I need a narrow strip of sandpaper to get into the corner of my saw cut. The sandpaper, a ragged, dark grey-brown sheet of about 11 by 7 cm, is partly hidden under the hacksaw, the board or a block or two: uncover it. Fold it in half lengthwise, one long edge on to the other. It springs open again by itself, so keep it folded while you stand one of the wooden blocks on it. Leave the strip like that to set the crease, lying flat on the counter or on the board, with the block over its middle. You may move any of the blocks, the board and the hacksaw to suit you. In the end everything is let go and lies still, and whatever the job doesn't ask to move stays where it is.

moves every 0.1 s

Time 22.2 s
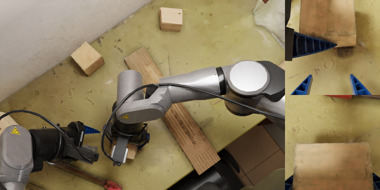C578 R491717249491591459402500521091e560634279 L467711254560579509480526406049e453626195

R501501501500500500517
hold
hold
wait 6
R501490505
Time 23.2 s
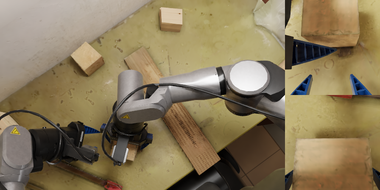C578 R491716250491591459402500521100e561634280 L467711254560579509479526406049e453626196

R502479509
R501463516
R502452521
R500459519
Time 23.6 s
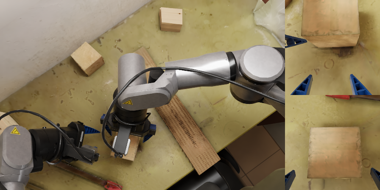C578 R493702257491591459402500521100e563627285 L467711254560579509479526406049e453626196

R499470513
R500484505e500486504
R499493502e499490502
hold
